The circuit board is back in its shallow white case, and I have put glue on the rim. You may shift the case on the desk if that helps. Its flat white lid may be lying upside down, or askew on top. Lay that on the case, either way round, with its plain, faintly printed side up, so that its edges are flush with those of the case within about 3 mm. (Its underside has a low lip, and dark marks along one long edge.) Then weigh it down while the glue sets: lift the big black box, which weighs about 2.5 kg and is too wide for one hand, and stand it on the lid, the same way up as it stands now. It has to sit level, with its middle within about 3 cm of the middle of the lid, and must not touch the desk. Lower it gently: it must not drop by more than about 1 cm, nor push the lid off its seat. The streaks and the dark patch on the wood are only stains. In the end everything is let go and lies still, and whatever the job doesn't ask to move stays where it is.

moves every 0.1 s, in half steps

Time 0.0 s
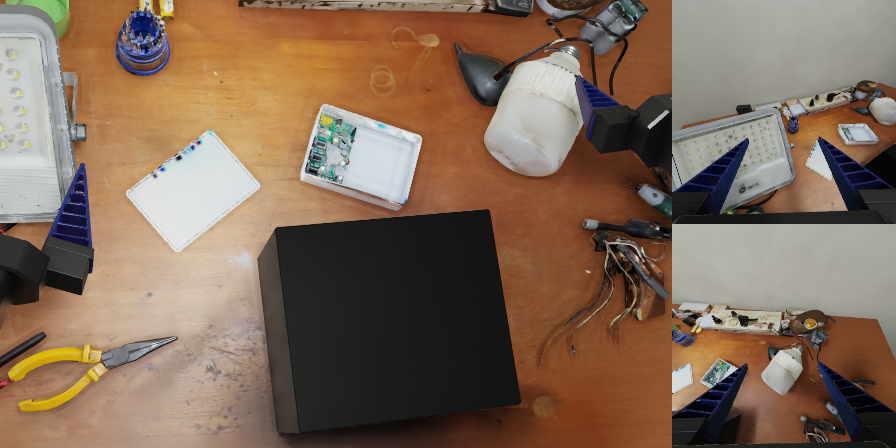C573 R599661327483560578598503519104e614653223 L469657301524527593597502474103e443611174

L506508494494502503500
L513516490490506507500
L529530489481510512500
L538542491474514516500
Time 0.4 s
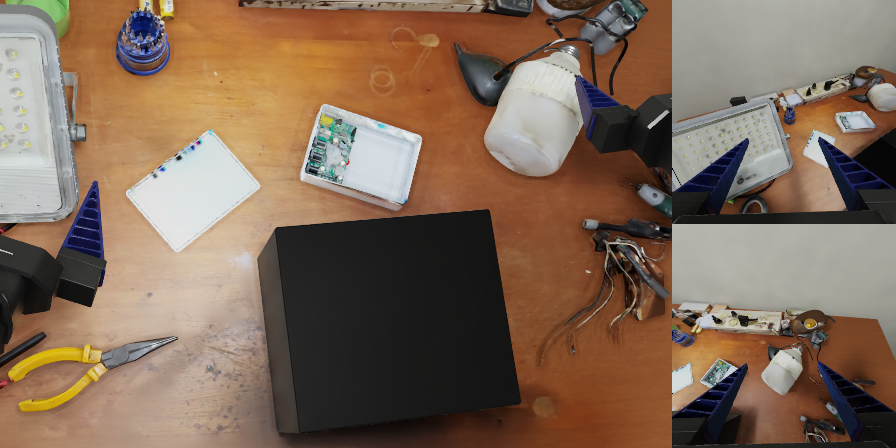C573 R599661327483560578598503519104e614653223 L473663299526539588595506470103e440610178

L559550499464520520500
L571560502458524523500
L580560512458526526500
L582564516457526527500
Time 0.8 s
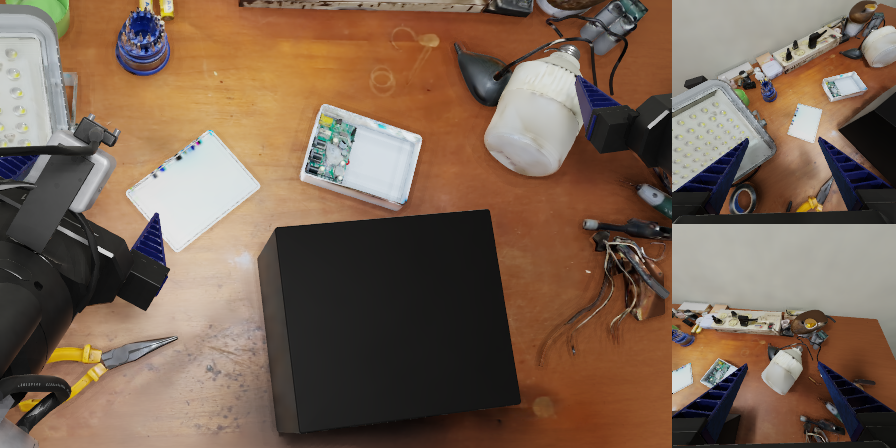C573 R599661327483560578598503519104e614653223 L486677299529569566588509453103e434613199

L577566523455528526500
L566570526455526526500
L549576528458526526500
L543582528458526526500
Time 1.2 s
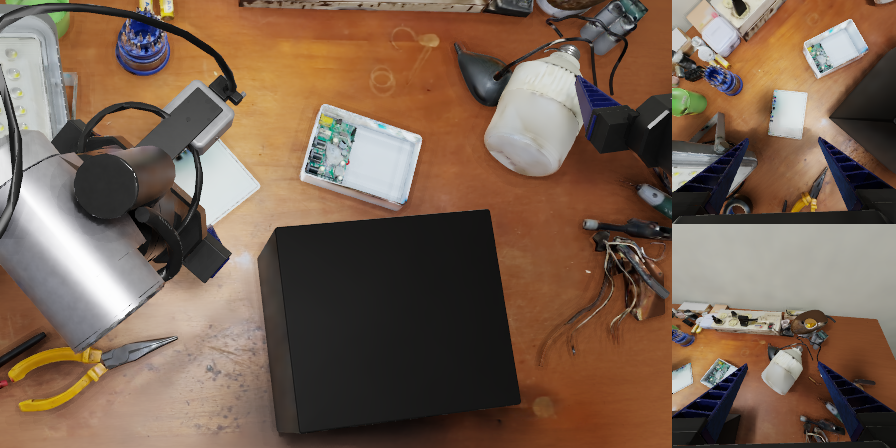C573 R599661327483560578598503519104e614653223 L498690302525589539577507436103e437621229

L523576525463520524500
L516564523468516519500
L504548516478510515500
L503532511486506511500
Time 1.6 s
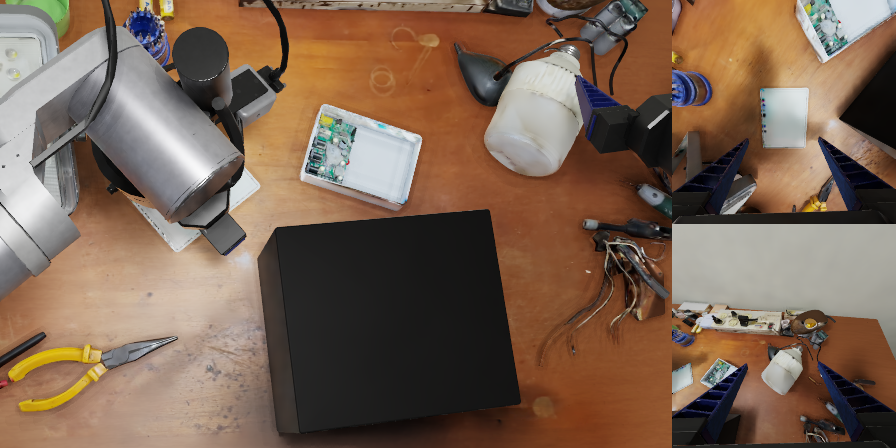C573 R599661327483560578598503519104e614653223 L501705306514598514567501426103e452627249

L501516504493502504500
L501504501
hold
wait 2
L500506500
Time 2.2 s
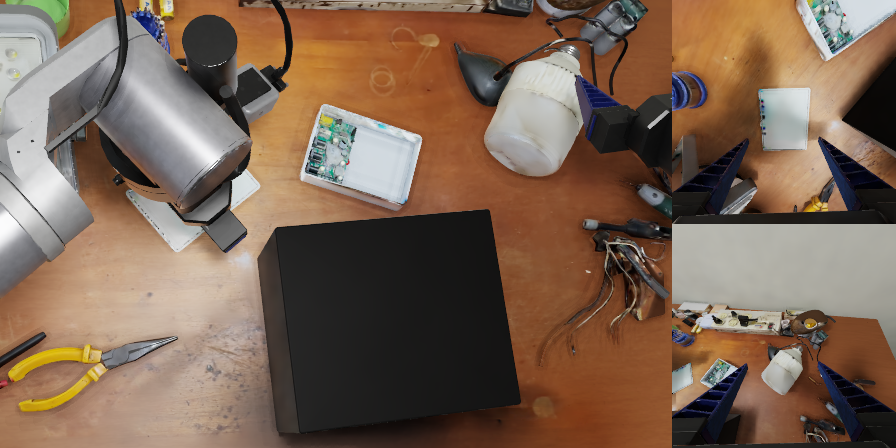C573 R599661327483560578598503519104e614653223 L502706306513598512567500426103e454627251

L503512500
L503514500
L503514497500502500494
L501514499500502500494
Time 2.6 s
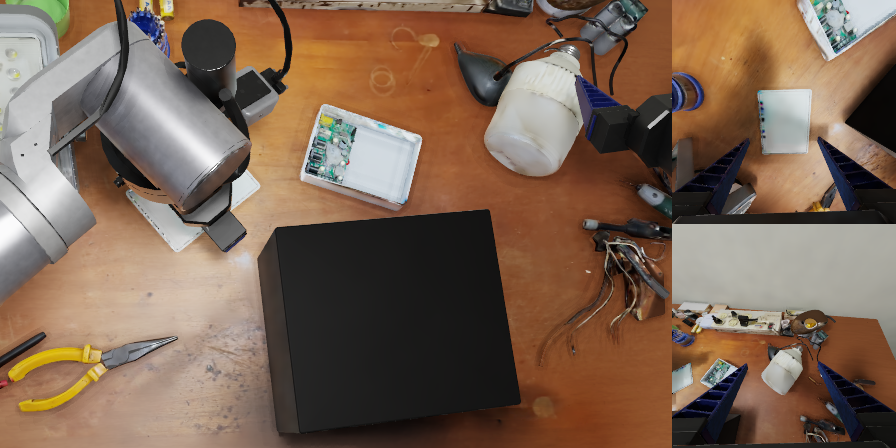C573 R599661327483560578598503519104e614653223 L502708307513598512567500425102e454628250

L503514497
L501514499
L501516499
L501514499
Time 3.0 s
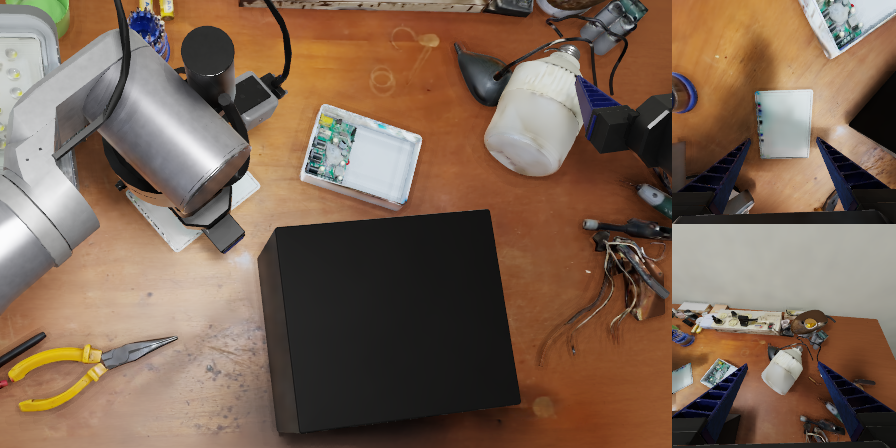C573 R599661327483560578598503519104e614653223 L502711307513598512566500425098e455629250

L501514499
L501514499
L500512497
L500510497
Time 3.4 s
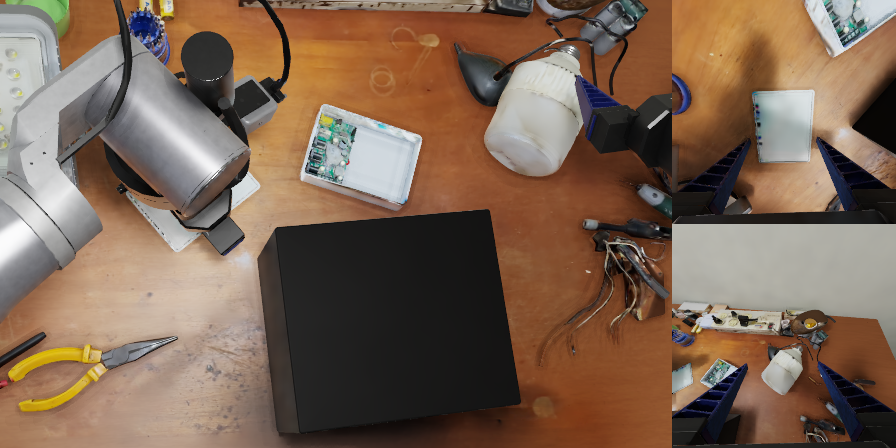C573 R599661327483560578598503519104e614653223 L502713306513598512566500425098e456630250

L501510499
L501510499
L501512499
L500500500
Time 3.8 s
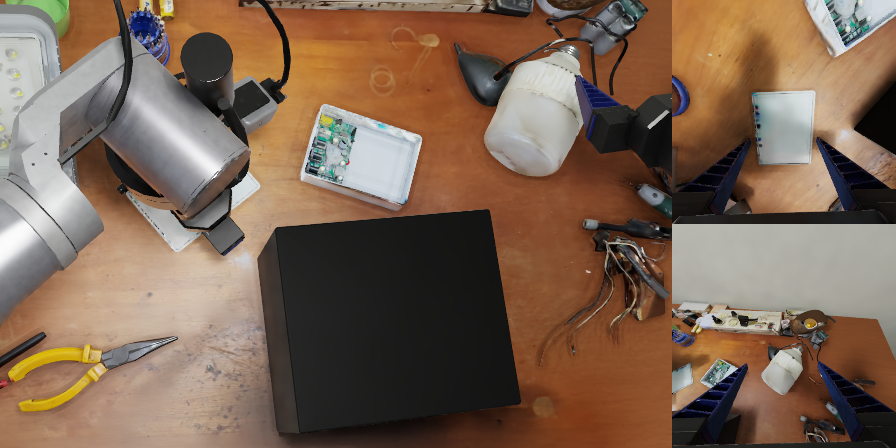C573 R599661327483560578598503519104e614653223 L502713307514598512566500425098e456630250

L500500500
hold
hold
L501502501500500500473
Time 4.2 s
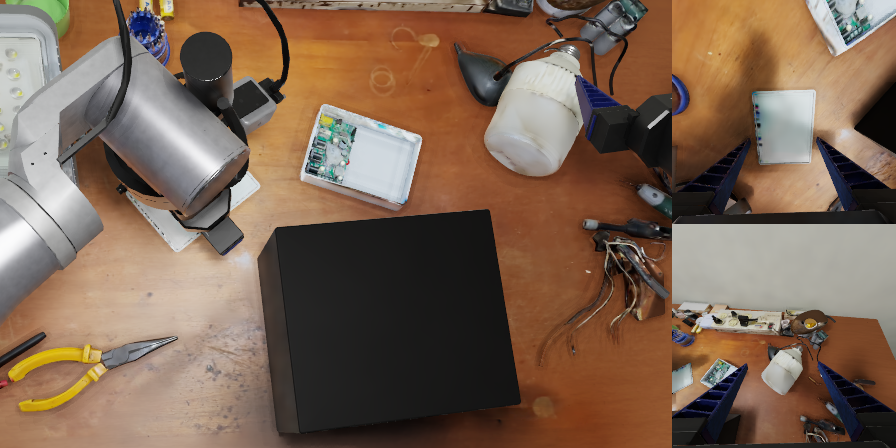C573 R599661327483560578598503519104e614653223 L502713307513598512566500425098e456630250

L501502501500500500473
L501502499500500500483
L501502499500500500490
L501502499500500500490
L501502499500500500490
R496500498506496497500 L500494497
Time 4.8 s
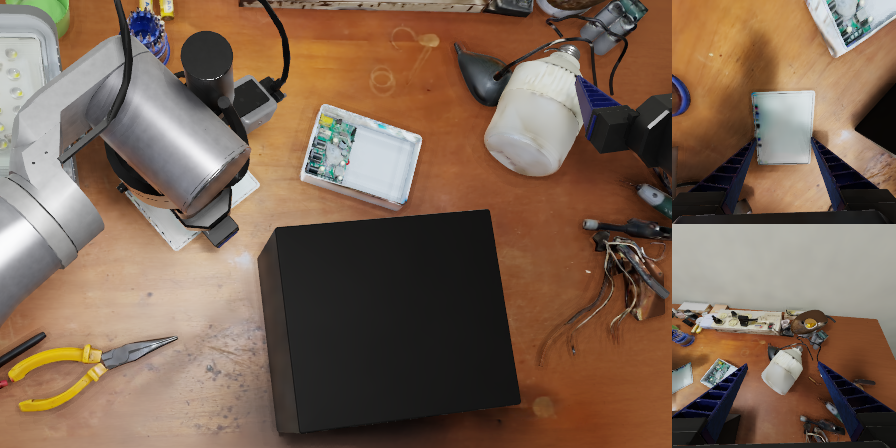C573 R599661327483560578598502519104e615653221 L502713307513598512566500425082e456630250

R494498497510490496500 L500486497
R487498493519482493500e558490445 L501468501499500496490
R485496493529476489500e578482426 L506452506499498493490
R474502481536466485500 L511428514496494487490
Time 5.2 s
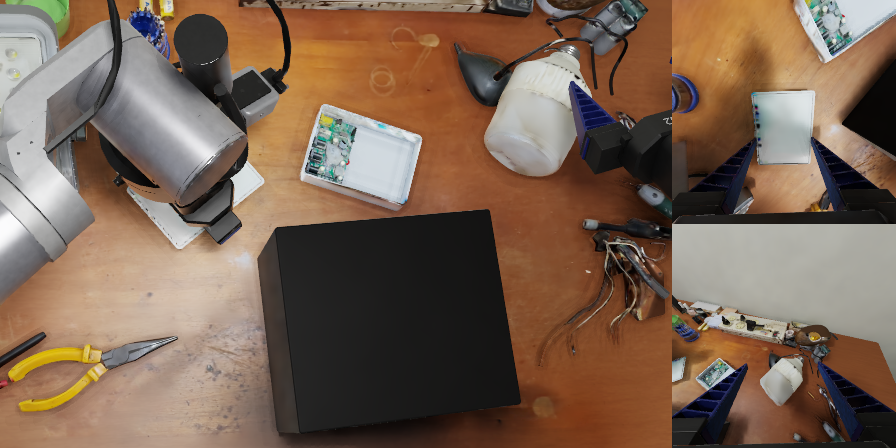C573 R597659327476549584595494530104e623652213 L503708306516598511567498425082e455628250

R469498479541460483500 L517412515492490480490
R469504477543460481500 L519398523491486473490
R468504478544458483500 L523394525488484470490
R465506475544458483500 L525394526488482467490
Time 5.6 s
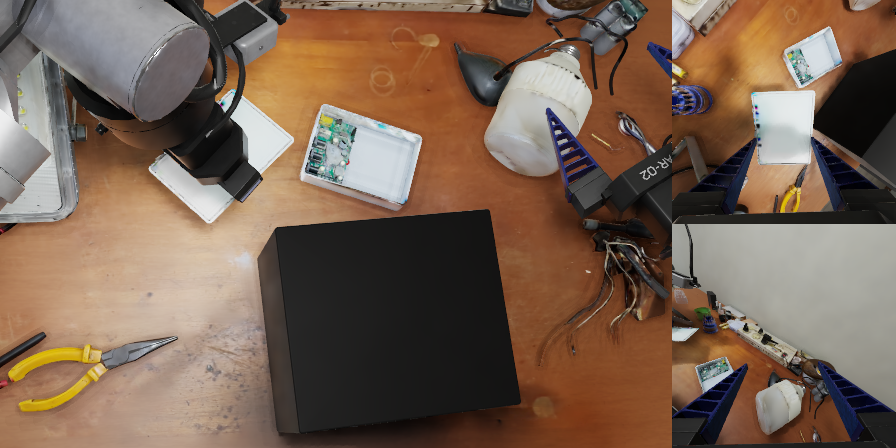C573 R588656323451520585577465553104e643640201 L509687309536593504571475434082e452623253

R467506476544460480500 L525396523487482466490
R462506475543458481500 L528410512485480461490
R461504476544456480500 L531420504483478459490
R462504478546456479500 L533440488479476454490
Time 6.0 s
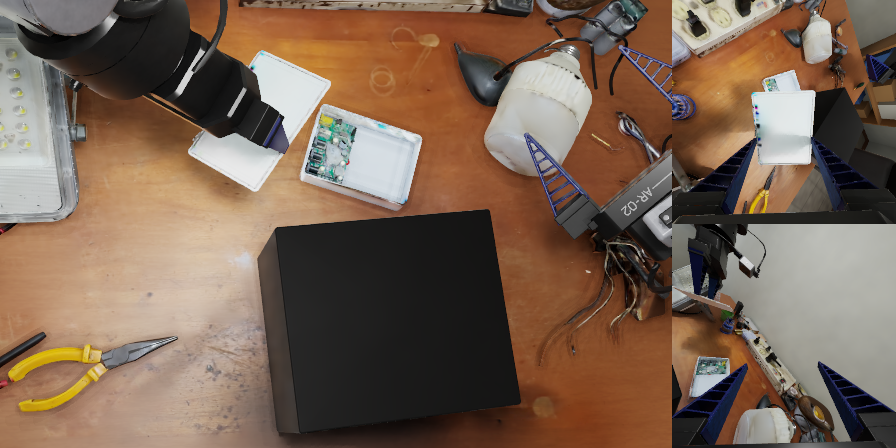C573 R581655319432503573557440556104e664621217 L515670310558582500569451446082e451621254

R461502476547456480500 L537450478477476450490
R458500476547456480500 L540460470477474447490
R453498476547458480500 L540464467477474447490
R441492473547458480500 L541466464476474446490
